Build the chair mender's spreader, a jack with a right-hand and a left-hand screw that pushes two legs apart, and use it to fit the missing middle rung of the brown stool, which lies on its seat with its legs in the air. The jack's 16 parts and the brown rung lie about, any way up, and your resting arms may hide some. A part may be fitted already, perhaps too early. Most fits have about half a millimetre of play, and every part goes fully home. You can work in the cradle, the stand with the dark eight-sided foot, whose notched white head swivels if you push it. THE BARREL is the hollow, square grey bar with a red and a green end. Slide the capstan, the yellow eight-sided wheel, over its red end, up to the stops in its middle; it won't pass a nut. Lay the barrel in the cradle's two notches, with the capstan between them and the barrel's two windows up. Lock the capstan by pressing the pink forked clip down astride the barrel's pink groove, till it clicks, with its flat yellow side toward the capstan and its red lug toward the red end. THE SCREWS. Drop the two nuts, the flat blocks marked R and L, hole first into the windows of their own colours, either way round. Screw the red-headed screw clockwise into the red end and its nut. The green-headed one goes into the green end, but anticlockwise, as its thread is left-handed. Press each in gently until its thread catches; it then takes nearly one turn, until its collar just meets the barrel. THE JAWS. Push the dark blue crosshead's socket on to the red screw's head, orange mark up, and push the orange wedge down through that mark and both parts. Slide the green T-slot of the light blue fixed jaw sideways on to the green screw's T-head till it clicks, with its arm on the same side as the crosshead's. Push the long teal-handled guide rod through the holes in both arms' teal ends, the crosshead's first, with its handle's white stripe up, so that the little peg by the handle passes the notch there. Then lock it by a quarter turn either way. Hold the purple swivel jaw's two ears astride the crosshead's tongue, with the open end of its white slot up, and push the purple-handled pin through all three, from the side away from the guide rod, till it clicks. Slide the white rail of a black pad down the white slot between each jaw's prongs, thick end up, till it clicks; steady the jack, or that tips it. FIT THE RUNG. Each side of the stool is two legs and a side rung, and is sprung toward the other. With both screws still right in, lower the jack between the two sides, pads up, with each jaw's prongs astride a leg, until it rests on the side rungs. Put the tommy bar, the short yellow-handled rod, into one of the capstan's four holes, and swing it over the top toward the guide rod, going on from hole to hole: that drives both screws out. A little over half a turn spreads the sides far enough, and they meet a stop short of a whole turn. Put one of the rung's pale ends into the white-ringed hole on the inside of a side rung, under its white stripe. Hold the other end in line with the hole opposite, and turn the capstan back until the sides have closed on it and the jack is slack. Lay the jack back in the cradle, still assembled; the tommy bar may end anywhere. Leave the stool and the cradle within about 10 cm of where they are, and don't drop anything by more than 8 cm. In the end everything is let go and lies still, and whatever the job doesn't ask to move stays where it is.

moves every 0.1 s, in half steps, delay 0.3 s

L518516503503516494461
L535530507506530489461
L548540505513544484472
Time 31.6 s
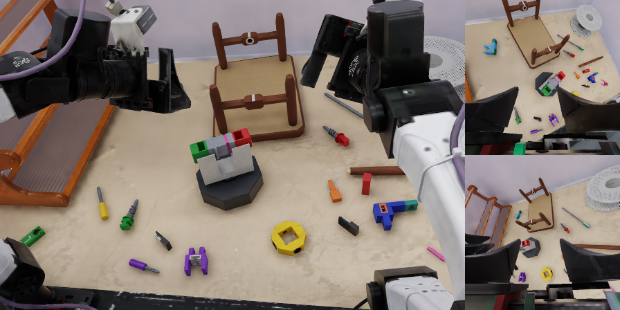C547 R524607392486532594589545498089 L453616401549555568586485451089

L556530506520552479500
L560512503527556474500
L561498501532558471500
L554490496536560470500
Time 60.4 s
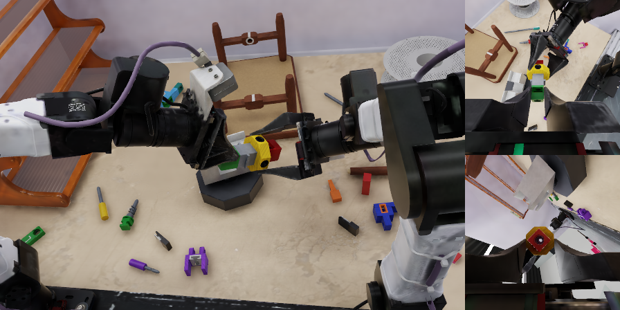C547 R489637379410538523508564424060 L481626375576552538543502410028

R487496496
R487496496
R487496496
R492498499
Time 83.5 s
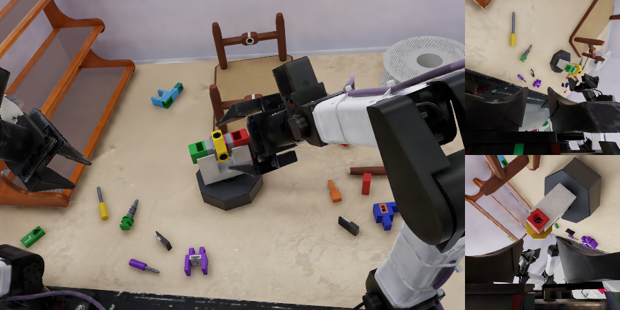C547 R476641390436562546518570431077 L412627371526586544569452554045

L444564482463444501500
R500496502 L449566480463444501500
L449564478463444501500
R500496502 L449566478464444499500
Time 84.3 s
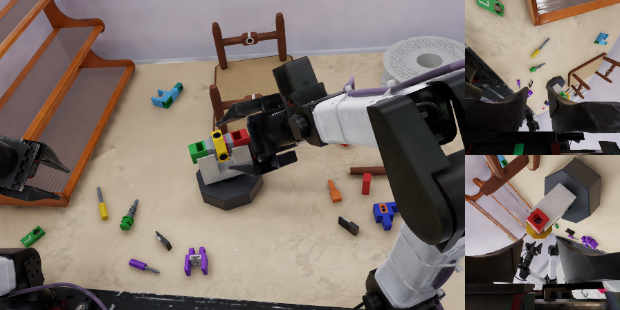C547 R476641390436562546518570431077 L398636373507593537528463588045

L448568482468444496500
L446570484469444494500
L446570484470444495500
L444572482471444493500
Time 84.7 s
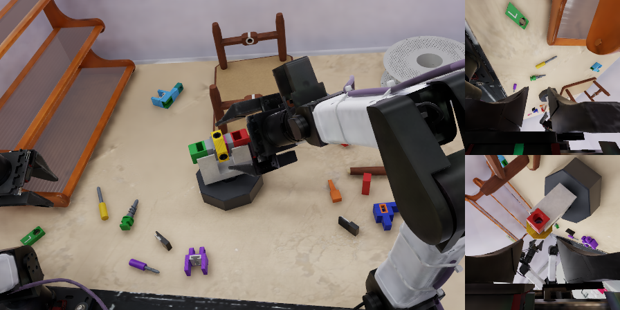C547 R476641390436562546518570431077 L390642373500596528502472596045

L447572480473446493500
L445574476473446493500
L446576472473446491500
L449576468475448491500
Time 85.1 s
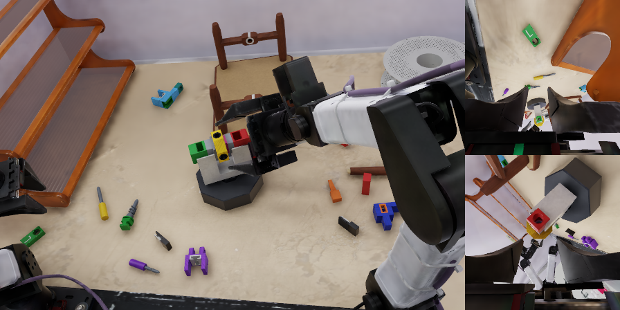C547 R476641390436562546517570431077 L382649374497598519474480595045

L455570467477452490500
L467562468479460492500
L478554467479468490500
L486550465481474490500
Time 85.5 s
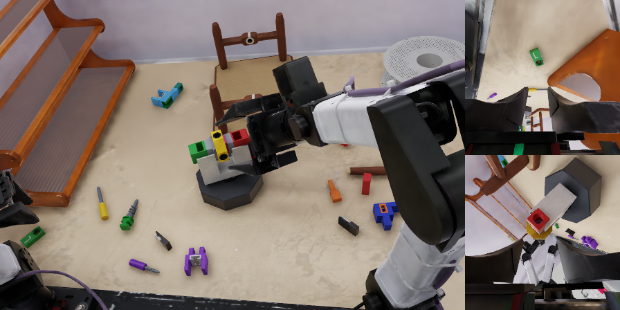C547 R476641390436562546517570431077 L372658373496599510450489586045

L493546462481478490500
L499544461481480490500
L503542462481482490500
L505540462482484489500
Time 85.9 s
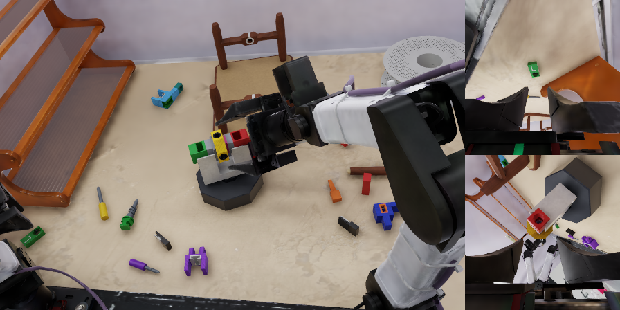C547 R476641390436562546517570431077 L366662373496600508437492577045

L505540460482484489500
L507538461482484489500
L513536462482488489500
L517532462482492489500
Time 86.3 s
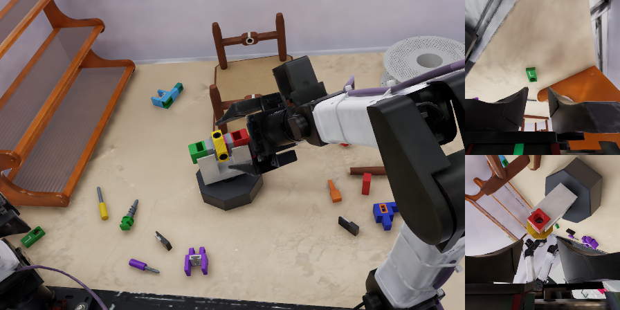C547 R476641390436561546517570431077 L364664373496600507432493573045

L521530463482494489500
L521528461482494489500
L521526461484494489500
L523526462484494489500
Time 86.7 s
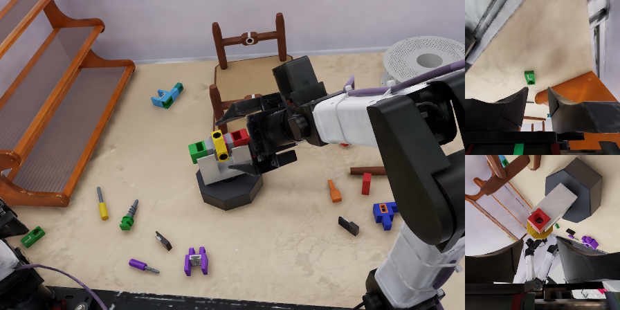C547 R476641390436561546517570431077 L362666373496600506430493571045

L520522467485494491500
L517514477487498494500
L511506484492498497500
L508502489
